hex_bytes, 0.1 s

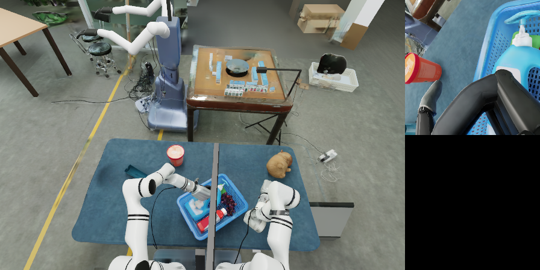R 370 1113 471, -9 97 21, 51 -14 85, 66, tips 0 80 137, -11 136 157, -15 76 85, -31 80 76, -49 80 72. L 32 1110 505, 5 69 73, 64 54 -55, 85, tips 7 71 139, 21 147 142, 24 82 98, 35 81 74, 51 81 66. Camera 1266, 2 79 62, 100 -3 0

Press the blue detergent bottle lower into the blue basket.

8008008008008008004D680080080080080080080080080080080080080080080078C7757E180A808815000800800800800800800800800800800800800800800800
